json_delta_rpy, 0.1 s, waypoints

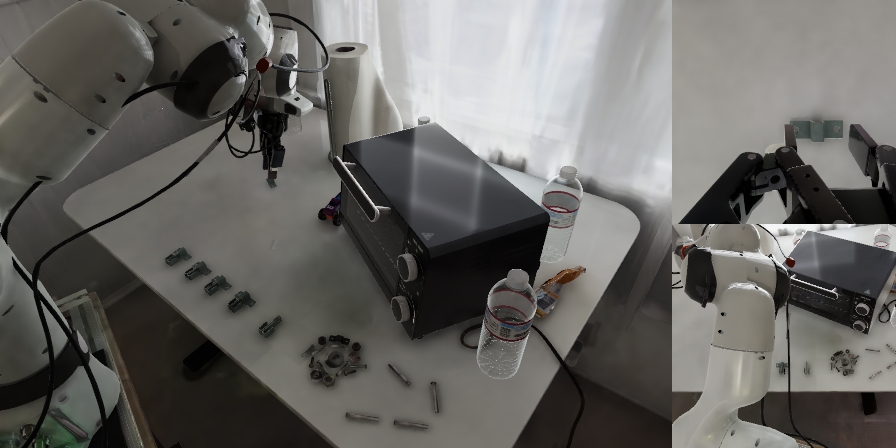R 511 432 40, -25 4 -97, 15 99 0, 46. Camera 190 -541 647, 35 70 -62, 86 -51 -9

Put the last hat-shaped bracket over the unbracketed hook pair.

{"arm": {"position": {"x": -0.1, "y": 0.2, "z": -3.4}, "rotation": {"roll": -0.2, "pitch": -0.2, "yaw": -0.2}}}
